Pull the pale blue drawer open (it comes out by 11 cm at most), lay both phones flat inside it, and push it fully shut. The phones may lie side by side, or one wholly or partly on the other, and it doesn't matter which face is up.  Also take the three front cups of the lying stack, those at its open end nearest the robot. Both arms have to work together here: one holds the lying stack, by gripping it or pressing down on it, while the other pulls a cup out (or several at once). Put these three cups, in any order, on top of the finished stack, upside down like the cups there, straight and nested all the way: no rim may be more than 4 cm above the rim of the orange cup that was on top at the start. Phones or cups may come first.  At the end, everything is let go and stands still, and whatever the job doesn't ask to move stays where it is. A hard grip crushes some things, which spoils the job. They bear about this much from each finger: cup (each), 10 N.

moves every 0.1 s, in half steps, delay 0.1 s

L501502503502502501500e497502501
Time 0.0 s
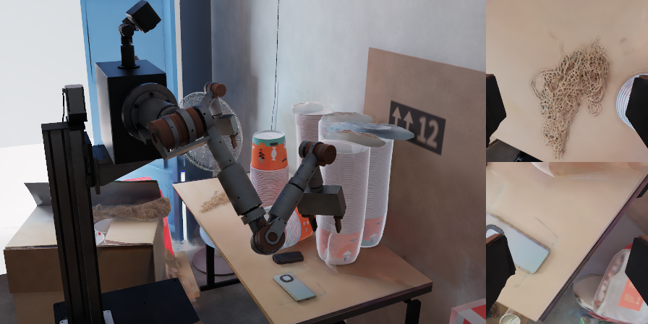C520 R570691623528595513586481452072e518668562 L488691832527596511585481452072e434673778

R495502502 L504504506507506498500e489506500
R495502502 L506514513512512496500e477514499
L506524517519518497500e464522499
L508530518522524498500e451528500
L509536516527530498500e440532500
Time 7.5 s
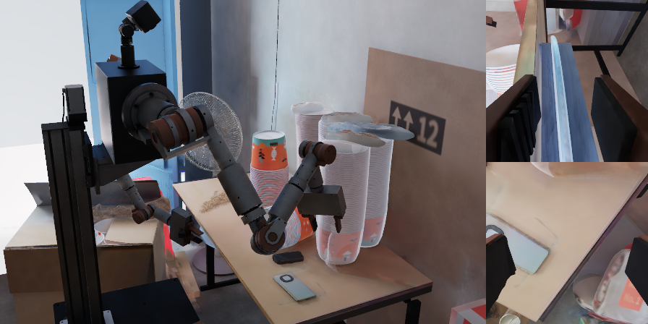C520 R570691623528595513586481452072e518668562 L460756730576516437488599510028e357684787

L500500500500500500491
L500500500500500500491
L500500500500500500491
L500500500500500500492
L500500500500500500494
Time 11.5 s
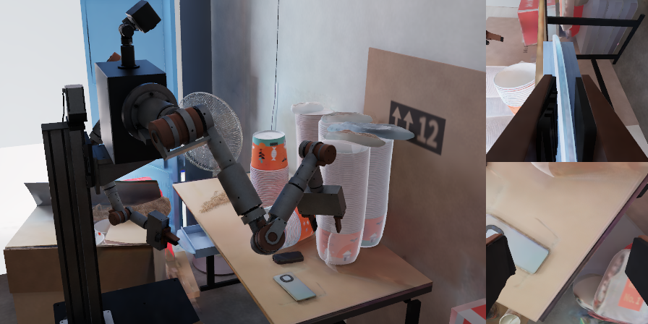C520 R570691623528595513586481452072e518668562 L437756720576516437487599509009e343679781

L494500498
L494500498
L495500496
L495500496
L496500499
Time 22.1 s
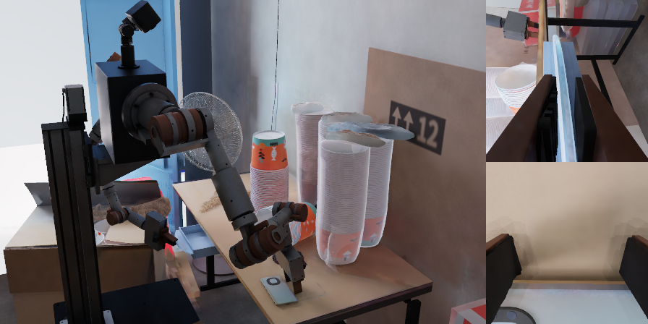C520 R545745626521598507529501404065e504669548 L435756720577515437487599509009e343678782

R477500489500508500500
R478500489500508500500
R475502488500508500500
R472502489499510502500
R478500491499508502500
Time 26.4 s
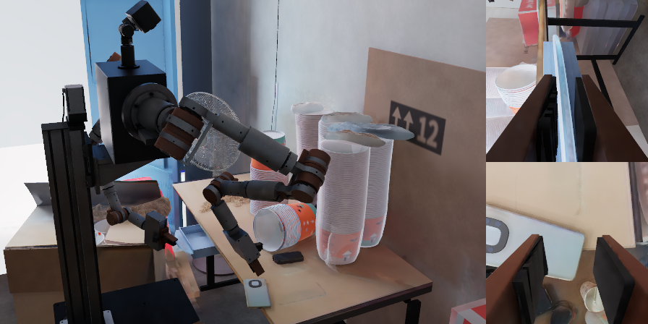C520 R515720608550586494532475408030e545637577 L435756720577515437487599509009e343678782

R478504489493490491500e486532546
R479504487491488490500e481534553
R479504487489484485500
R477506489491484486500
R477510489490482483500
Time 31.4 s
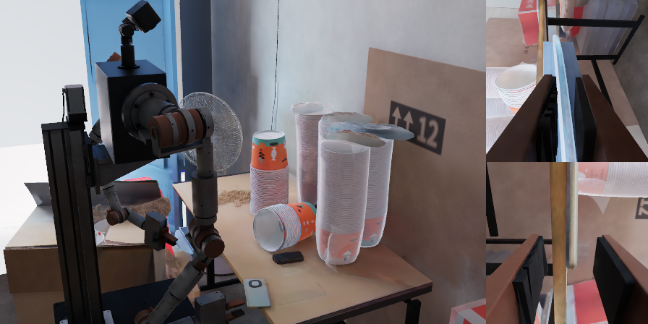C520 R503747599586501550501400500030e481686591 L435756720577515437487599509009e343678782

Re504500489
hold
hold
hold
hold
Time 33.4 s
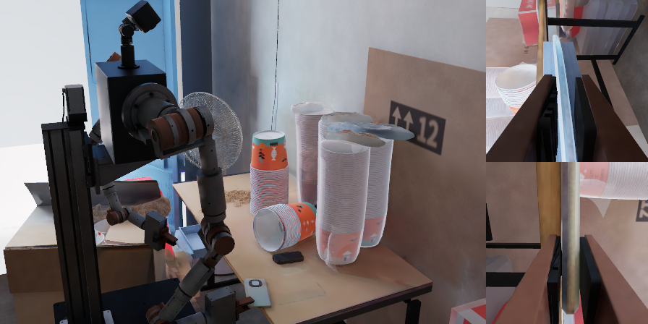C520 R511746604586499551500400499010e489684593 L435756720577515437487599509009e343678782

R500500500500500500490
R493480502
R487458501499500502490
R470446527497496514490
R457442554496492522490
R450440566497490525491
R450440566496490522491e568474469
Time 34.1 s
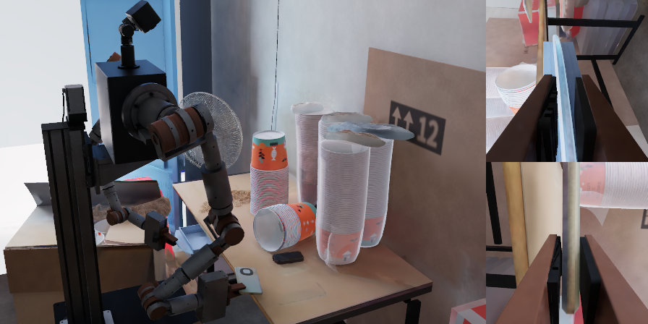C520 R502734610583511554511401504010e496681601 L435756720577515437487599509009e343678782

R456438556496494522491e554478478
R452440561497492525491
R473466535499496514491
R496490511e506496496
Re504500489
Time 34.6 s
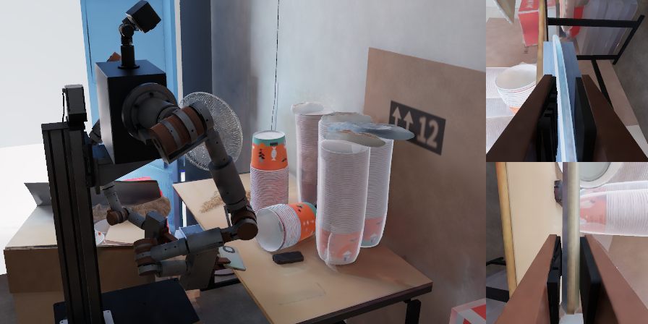C520 R491722623576527559527404509010e506676600 L435756720577515437487599509009e343678782

hold
hold
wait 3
R494504509e497502501
R477516530496500505490e490504504
R455530560494500510490e479508509
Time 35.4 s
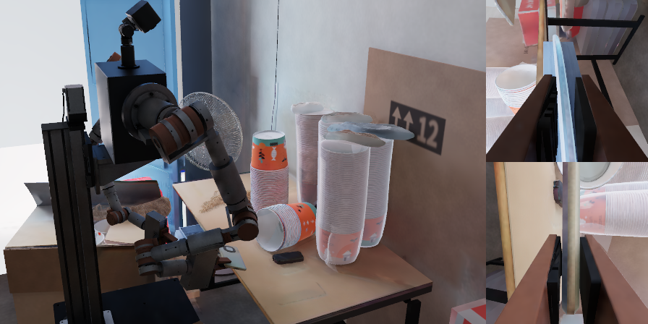C520 R491722625576527559527404509010e506676599 L435756720577515437487599509009e343678782

R437538589492500514490e467512513
R424540616491498518490e457514517
R416536636489496522490e451514521
R413528653490496524490e445514524
R418516663495496524491e440512526
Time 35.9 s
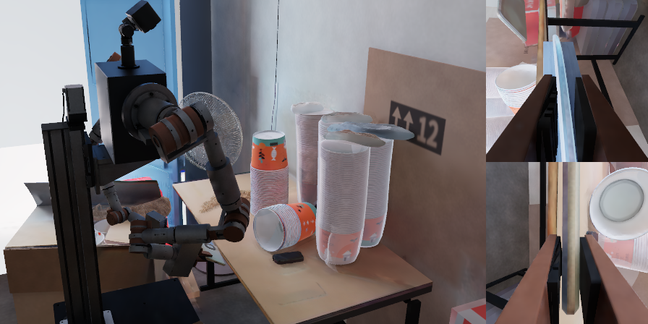C520 R472732654569544558541411519010e496679603 L435756720577515437487599509009e343678782

R427504667497494525491e440510528
R439492663499492523491e444506527
R455482652503492520491e448504527
R468478634504494517491e454502525
R480478610503494514491e461500521
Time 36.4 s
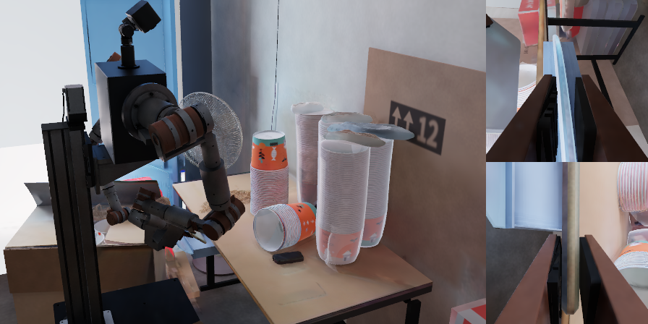C520 R456731696554557562556421524010e482681609 L435756720577515437487599509009e343678782

R489480582503496510491e472500517
R497488546502498505491e484500509
R500494515e495500502
R501498503
hold
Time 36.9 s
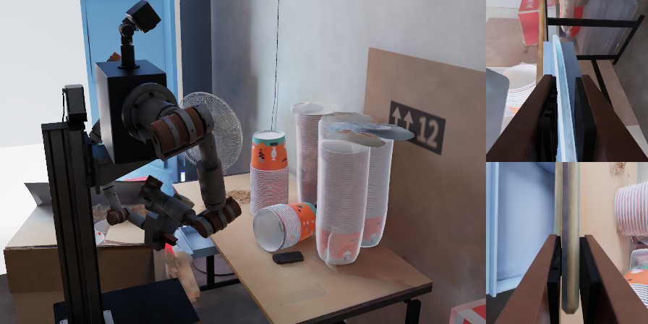C520 R454728711548559565560424524010e477681613 L435756720577515437487599509009e343678782

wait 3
R502512501
R506524502
R506526500
R506526500
R506528502e486506486
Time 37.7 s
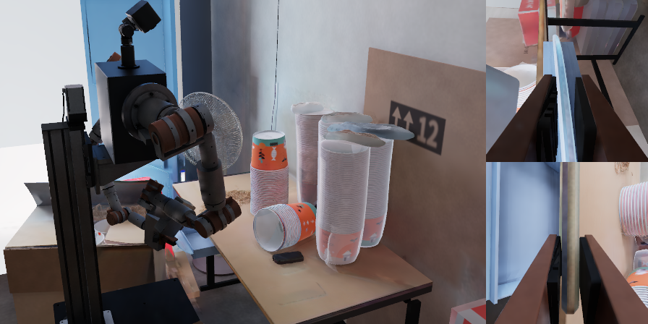C520 R454732712548559565560424524010e476682612 L435756720577515437487599509009e343678782

R506526502e485506483
R507528498
R508528501
R506526502
R507524503
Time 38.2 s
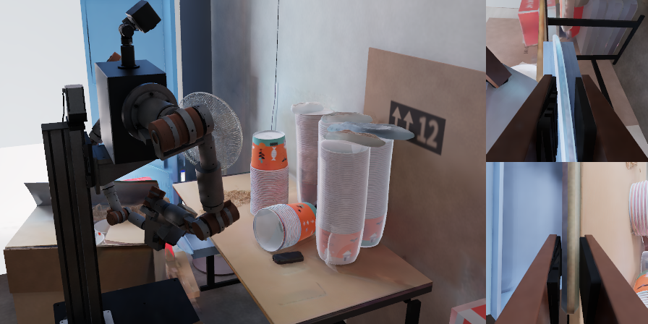C520 R456739712548559565560424524010e474682610 L435756720577515437487599509009e343678782

R512524503
R512518503e489504489
R511518504e489504489
R512522503
R514520503
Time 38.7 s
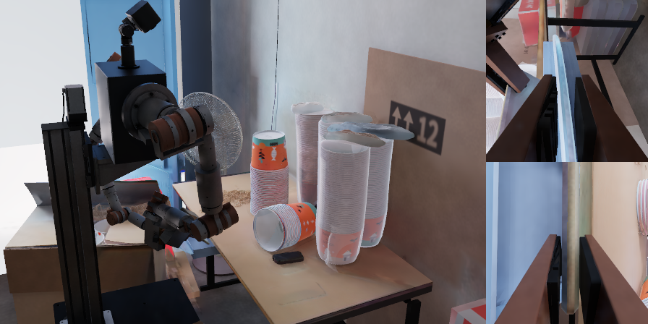C520 R459745713548559565560424524010e473683609 L435756720577515437487599509009e343678782

R514520503
R511518504
R511516504
R507508503500500500516
R504502501500500500516e492502493
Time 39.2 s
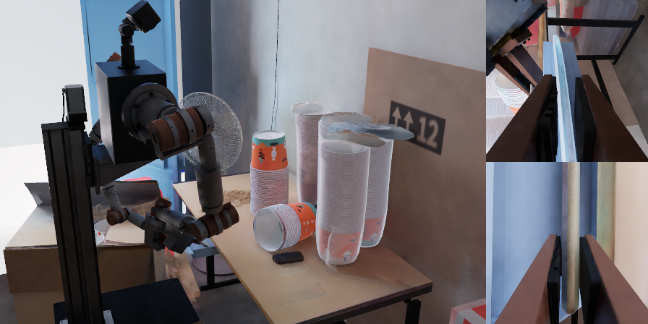C520 R461750713548559565561424524013e473683609 L435756720577515437487599509009e343678782

R500500500500500500508e490502492
hold
hold
hold
R492490488
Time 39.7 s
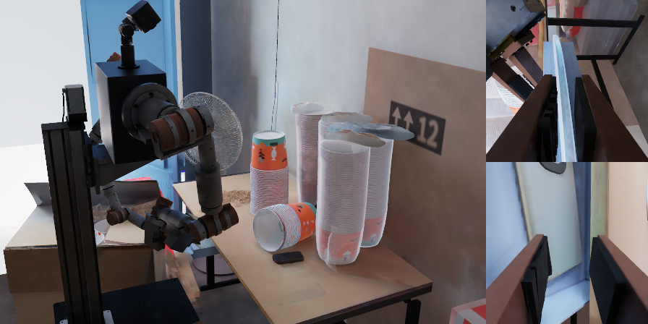C520 R462749715548559565560424524025e473683609 L435756720577515437487599509009e343678782

R482478476
R483466467
R490458461
R503442449500500500540
R513428441500500500540
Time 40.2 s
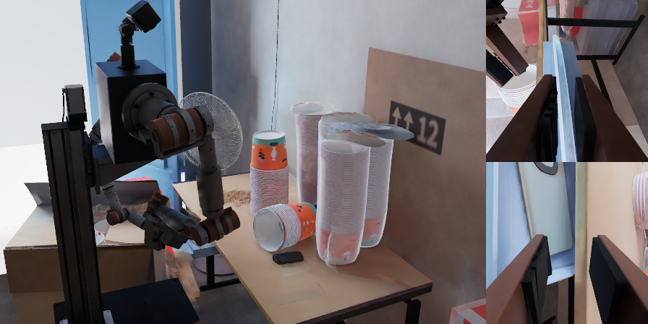C520 R460740707549558565560424523035e475684603 L435756720577515437487599509009e343678782

R517422440500500500526
R517422440499500502507
R517422440
R518422438
R510454465
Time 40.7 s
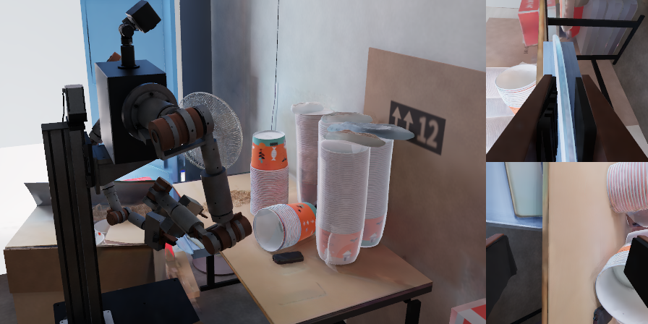C520 R463720690548559565561424524070e484684592 L435756720577515437487599509009e343678782

R504488491
R500500500
hold
R504502500e501500496
R517508500504502501500e510498485
R530516499507502503500e520496471
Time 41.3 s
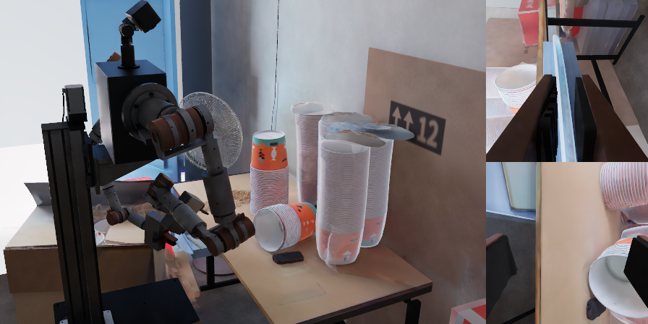C520 R464716688548559565561425523071e487683588 L435756720577515437487599509009e343678782

R547522495509502504500e530492458
R564528491511502504500e537488446
R577530490513502505500e543482435
R589530482515502506500e548476429
R598526475515502506500e553468422
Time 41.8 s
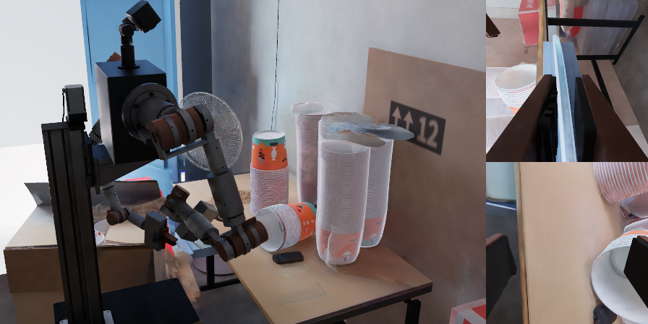C520 R479723687545554571566426514071e495680575 L435756720577515437487599509009e343678782

R607522469515500506500e552460417
R609516464515498506500e553452416
R611512454513496505500e551444415
R611504449511494504500e548438416
R606496445509492506500e545432419
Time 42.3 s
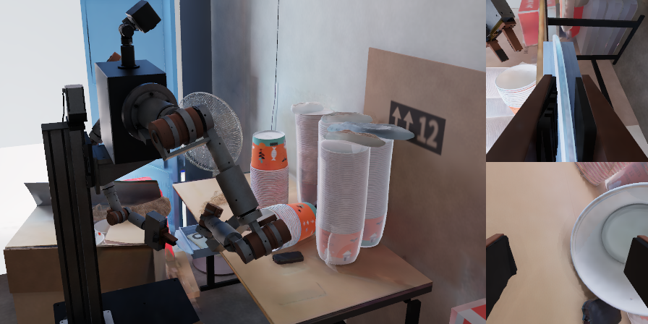C520 R505727679539546580571430505071e508668554 L435756720577515437487599509009e343678782

R598488442508490507500e540428426
R591484439506490507500e535428432
R579482441502490505500e530432441
R567482445500490504500e524436449
R557482449499492504500e519442458
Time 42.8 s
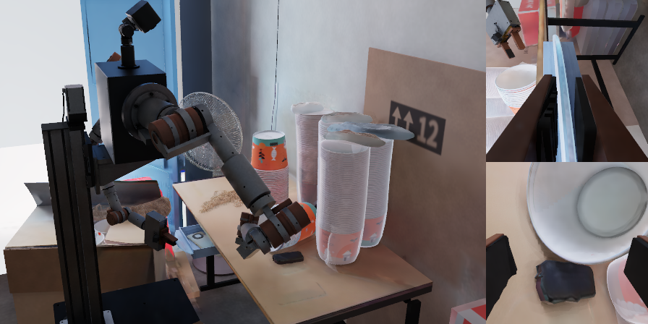C520 R527723665527543586575435509071e518651537 L435756720577515437487599509009e343678782

R543482457499494504500e513452467
R530486469499494504500e510464476
R516494481e505480487
R510498491e502492494
hold
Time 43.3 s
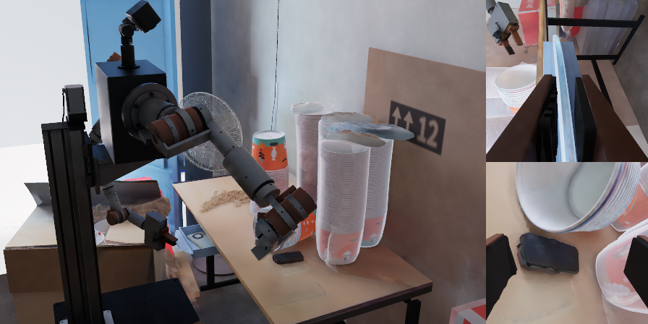C520 R535720657522545587577437513071e521641530 L435756720577515437487599509009e343678782

hold
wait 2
R499502504501500503500e505498504
R501504509502496512500e512498509
R502508518502492522500e517496516
R508510523502492529500e525494523
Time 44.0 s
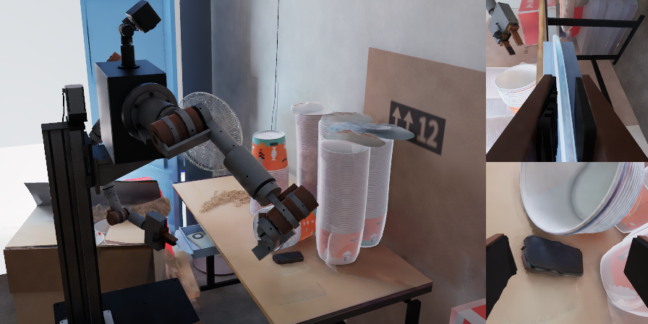C520 R535720658517545588580442515071e523640532 L435756720577515437487599509009e343678782

R512508524501492535500e531492530
R513506520497490540500e536488534
R519500516494492543500e538484534
R520498508491492539500e536482534
R522494504490494537500e532482532
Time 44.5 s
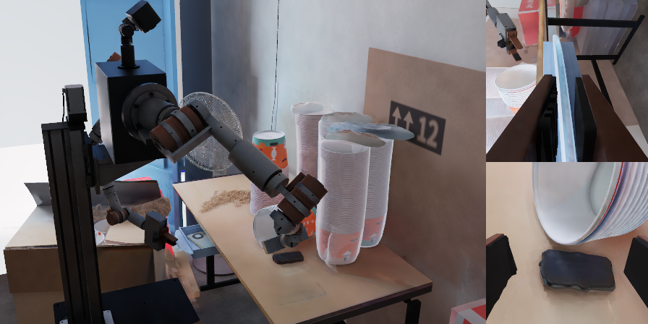C520 R537723662492550586594476523071e530638539 L435756720577515437487599509009e343678782

R522492500490496530500e528482528
R518492498491496522500e522486521
R513492499493498512500e512490513
R508496501e505496504
hold
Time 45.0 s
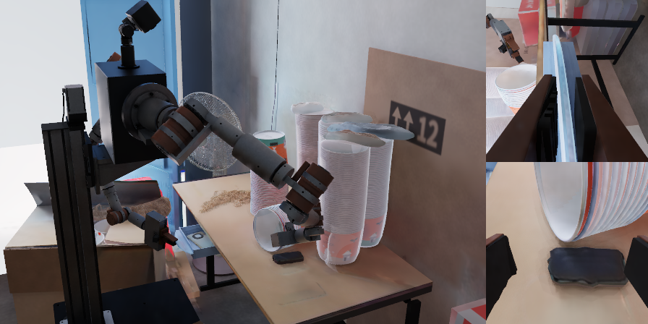C520 R541721661478553582596499527071e536634545 L435756720577515437487599509009e343678782

hold
hold
hold
R503510508500500500460
R506518513500500500460
R507522516502500501470
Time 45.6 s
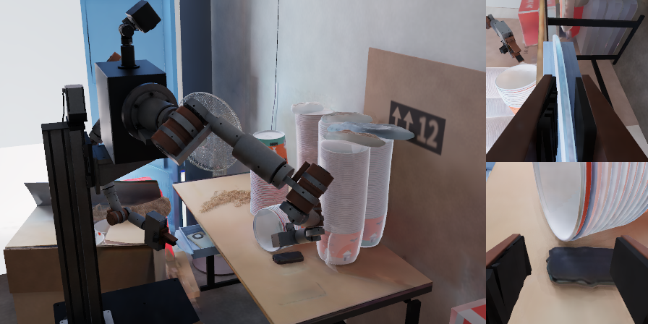C520 R541722662478553582596500527044e536635546 L435756720577515437487599509009e343678782

R505514509500500500486
R503514508500500500494
R507518514
R509524516
R504514510
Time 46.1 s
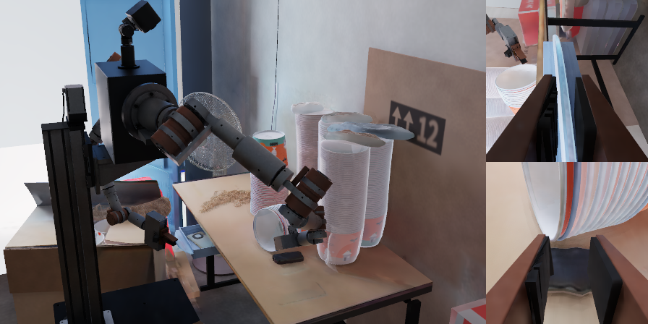C520 R544727666478553582596499527022e536640550 L435756720577515437487599509009e343678782

R504512510
R507518514
R509522516499502502500
R504514510
R503514508
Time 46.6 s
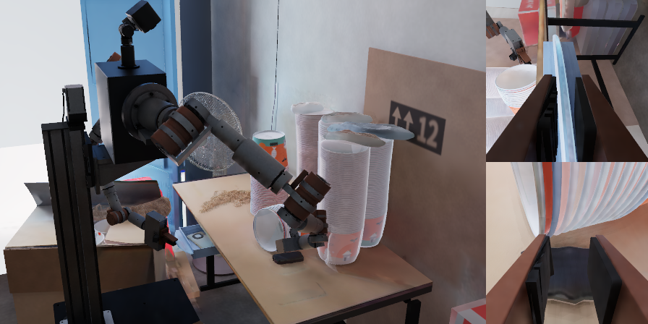C520 R545731669478553582596500526022e535644555 L435756720577515437487599509009e343678782

R506520511
R507522514
R503524510
R500528504
R499522502
